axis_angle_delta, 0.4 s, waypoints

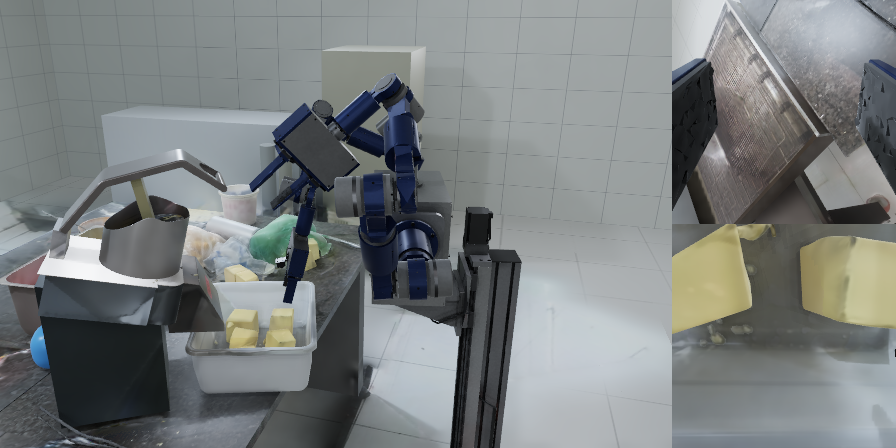R 390 -119 206, 24 -2 -97, 15 -99 5, 86. L 352 357 651, 74 12 -66, -57 -38 -72, 52. Base. Head -24 42. Camera 149 1434 985, 6 -94 -34, -100 -6 0

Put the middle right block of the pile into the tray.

right position: 0.9 -4.0 3.2; rotation: -0.21 0.02 -0.98 7.7; gripper: 8.6
left position: 0.0 0.0 0.1; rotation: -0.26 0.97 0.00 0.5; gripper: 5.2
base: 0.0 0.0 0.0
head: 0.3 0.0
